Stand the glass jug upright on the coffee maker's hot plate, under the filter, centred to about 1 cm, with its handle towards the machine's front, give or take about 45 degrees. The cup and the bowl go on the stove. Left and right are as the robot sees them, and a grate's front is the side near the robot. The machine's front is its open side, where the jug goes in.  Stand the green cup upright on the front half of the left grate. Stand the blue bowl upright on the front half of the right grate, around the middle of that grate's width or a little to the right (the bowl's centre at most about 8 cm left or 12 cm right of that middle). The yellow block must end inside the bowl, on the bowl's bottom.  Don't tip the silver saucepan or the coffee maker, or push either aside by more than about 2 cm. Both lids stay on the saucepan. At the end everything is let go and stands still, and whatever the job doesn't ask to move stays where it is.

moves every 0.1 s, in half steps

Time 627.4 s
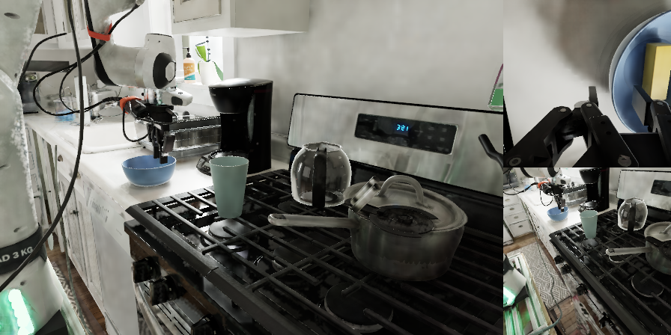C516 R434569516490599513439483577040e435440409

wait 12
R497518506
R495532506
R495542508
R499544508
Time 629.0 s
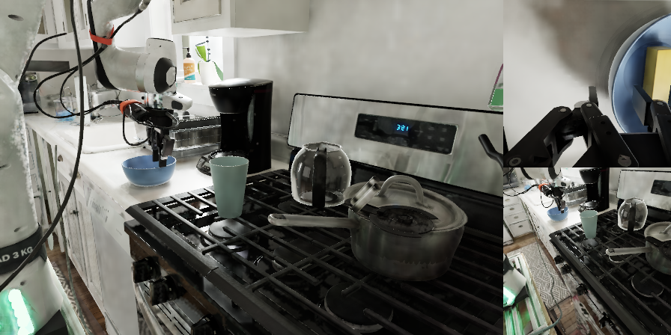C516 R432572516488598513438483577040e436442411

R501538508
R503528508
R503522508
R503520508
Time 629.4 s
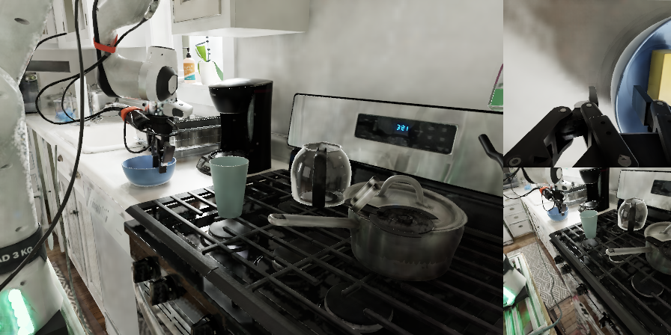C516 R432576517487598513438482576040e438444413

R503520506
R503522506
R504518504
R504514504
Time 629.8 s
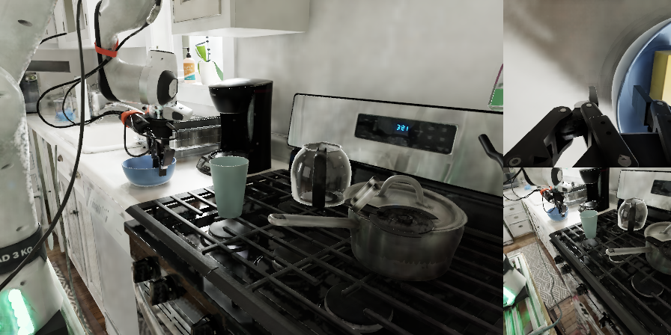C516 R432579517487598513438482576040e439445415

R504508504
R506504503
R506502503
R506502503
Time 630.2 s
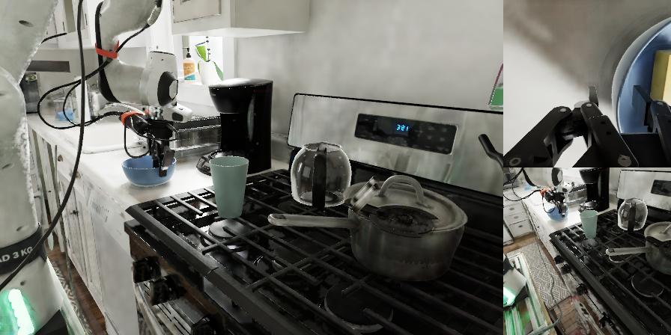C516 R432579518488598513438483577040e439446415

R504502500
hold
hold
hold
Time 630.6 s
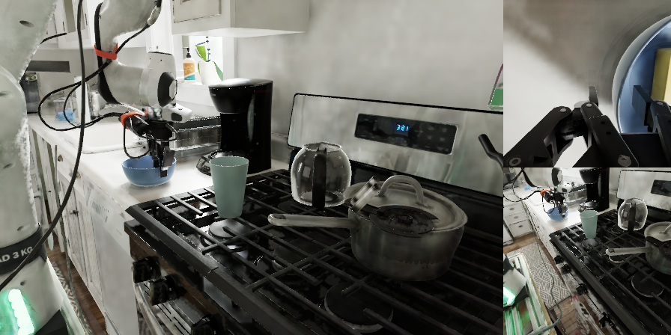C516 R432580518489599513439483577040e439446416

hold
hold
R500498498500500500460
R500498498500500500460
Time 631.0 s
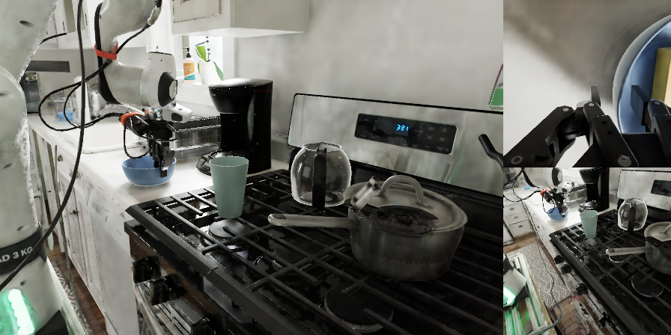C516 R432580518489599513439483577031e439446416

R500498498500500500464
R500498498500500500474
R500498498500500500483
R500498498500500500492
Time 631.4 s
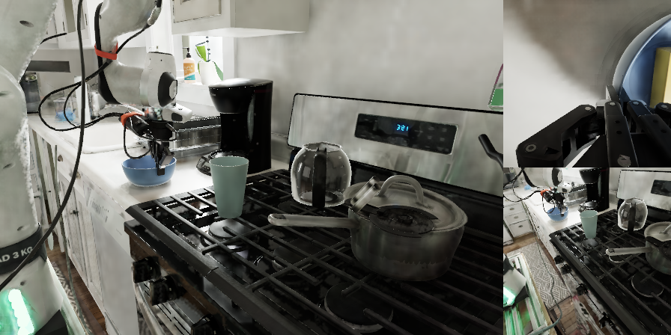C516 R432580518489599513439483577005e439445415

R500500498500500500495
R500500498500500500495
R500500498500500500495
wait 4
R500474498
R500450498
R500406498
R499370494
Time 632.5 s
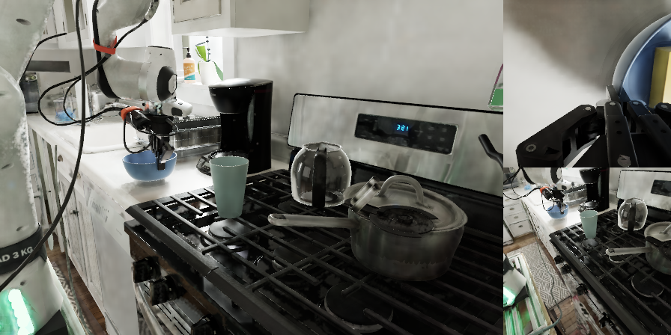C516 R433574519489598515440482578005e437443413

R499390490
R497424488
R495464487
R493490487496496504495
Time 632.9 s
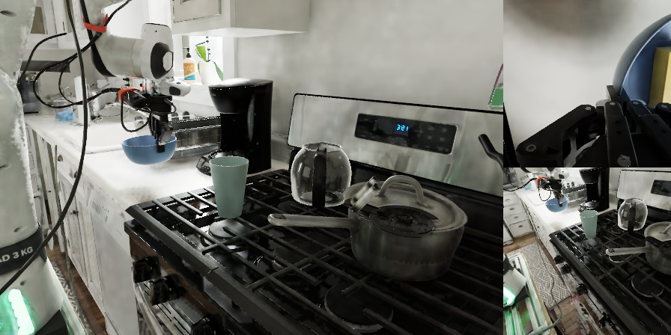C516 R433562519492599515440483578005e432438407

R493500489495496506495
R495498491497496506495
R494496497
R494494499
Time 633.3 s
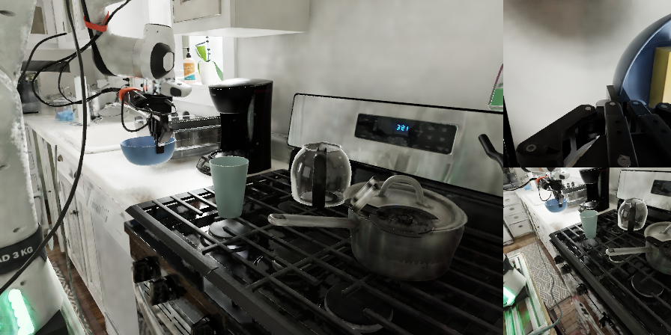C516 R433563518490599514439483577005e432438407

R496496502
R498496502
hold
hold
R502498502
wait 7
R520472466500514500495
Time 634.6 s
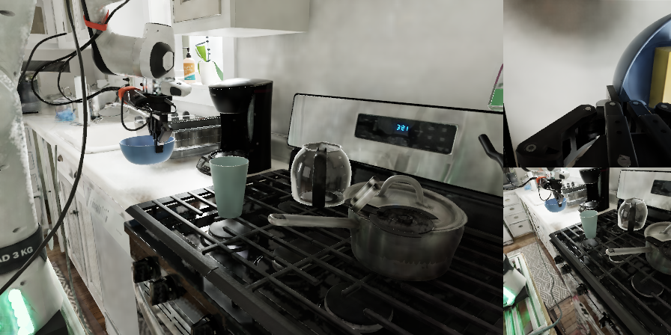C516 R432562518489598514439482577005e431437406

R539444432500528500495
R559420398498538496495
R569406374499544492495
R569404360497546490495
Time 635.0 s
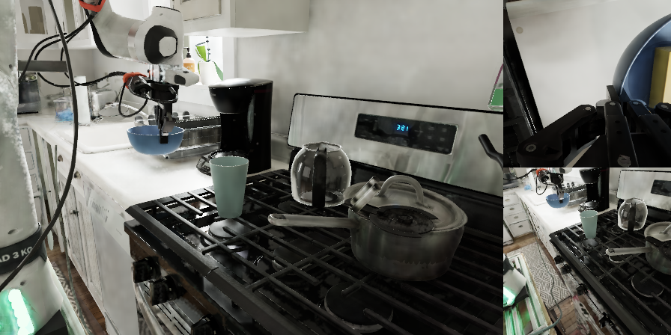C516 R438553510486598515453480586005e424433398

R568406352497548488495
R563422362497544488495
R559436375499540488495
R554448387499536490495
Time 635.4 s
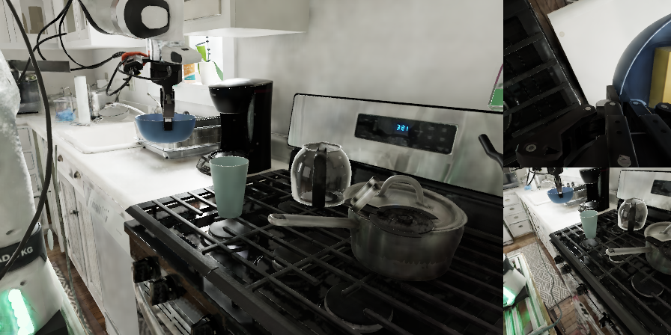C516 R447540491493598516474483595005e400429384

R541466416501528492495
R539472418501528494495
R537476417500530496495
R542474408500534498495
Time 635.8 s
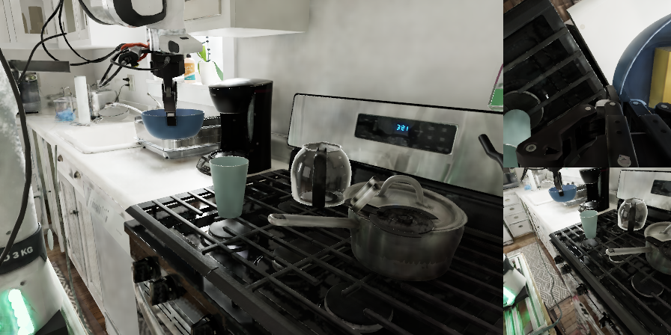C516 R453535480496599516486483598005e389430377

R536478423500528496495
R537480419500530496495
R537484415500532496495
R540486406500534498495
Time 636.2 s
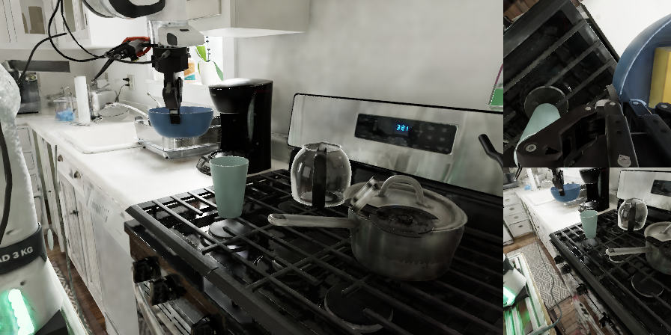C516 R457532469499599516499484599005e382432372

R534490421500530498495
R535492419500530498495
R535496415500532498495
R538498405500534498495
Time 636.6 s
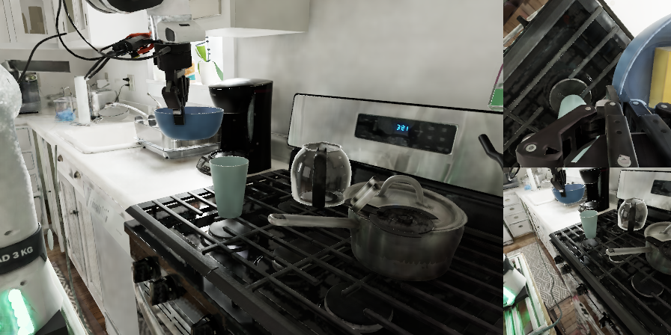C516 R462531458501599516512484598005e376435369

R532498421500528496495
R533498417500528496495
R535498413500530496495
R540500404500534498495
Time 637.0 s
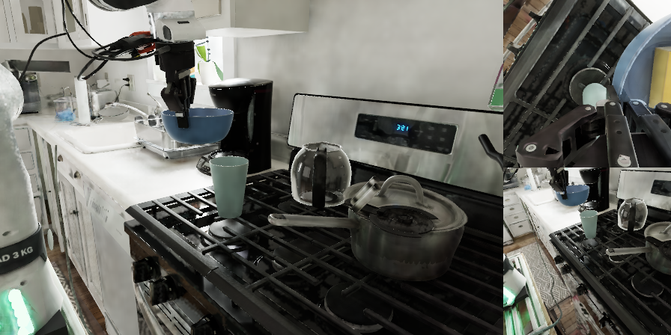C516 R467531447503599517524483596005e370438367

R535500417498528498495
R537500415498530496495
R539500412496530496495
R544500402496534496495
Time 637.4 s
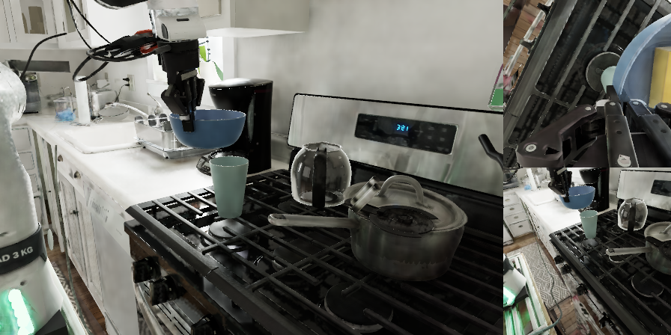C516 R471531436505598517536482591005e365440367

R537500415496528498495
R537500413496530498495
R539500412496530498495
R544500402496534498495
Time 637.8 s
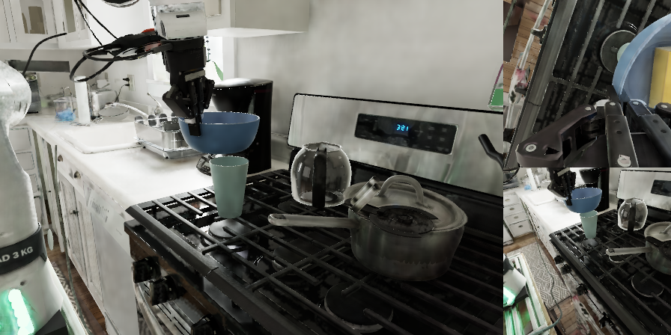C516 R477531425507598516548482586005e363442368

R537500417496528498495
R537500415496530500495
R539500414496530500495
R544500404496534500495
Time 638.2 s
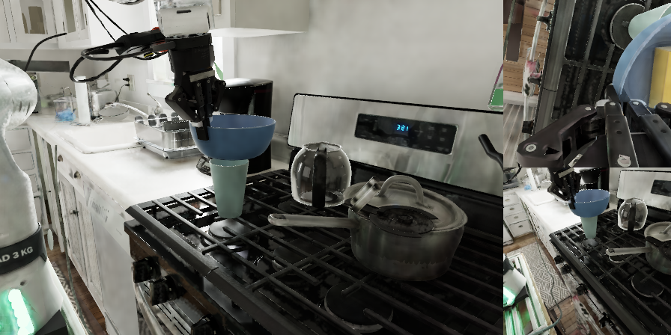C516 R482530414510598515559482579005e361443372

R537502417496528500495e503498530
R539502418496528500495e509494533
R541504414496530500495
R546504404496532500495
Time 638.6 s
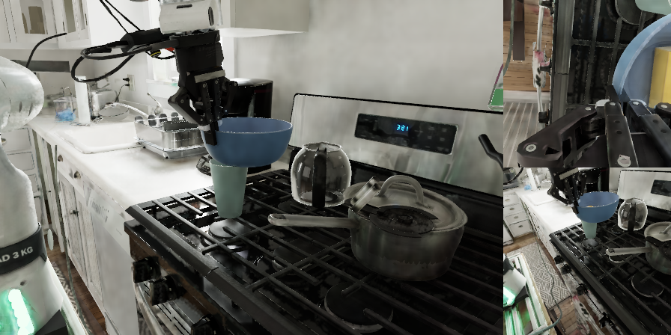C516 R487530403511598514569482570005e362443377

R542504420496528500495
R547504418496528500495
R555504417496528500495
R564502408496532498495
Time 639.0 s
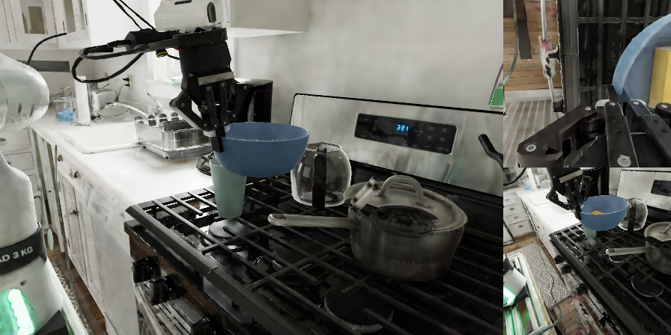C516 R491530392512599512578483561005e364441381

R558502424496526498495
R561502420496528500495
R563502418496528500495
R568502407496532500495
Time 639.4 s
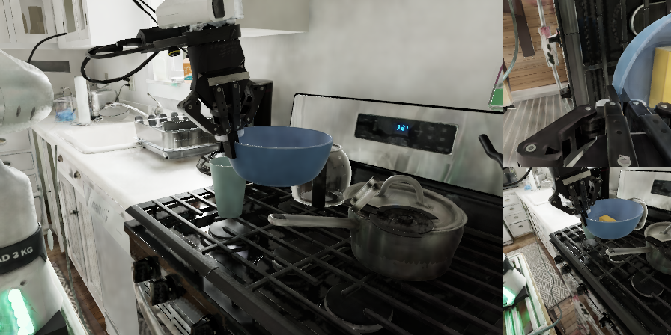C516 R496530381514599510584483551005e370438384

R560504422496526500495
R563506418496526500495
R565506416496528500495
R570506407496532500495
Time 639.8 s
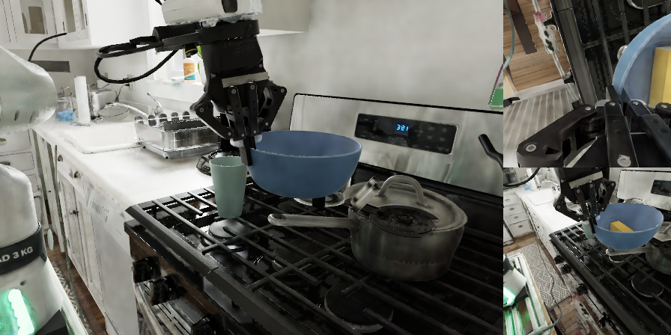C516 R503530371515599508590483540005e378435385

R561506420496526500495
R563508416496526500495
R565508412496528500495
R570508405496530500495
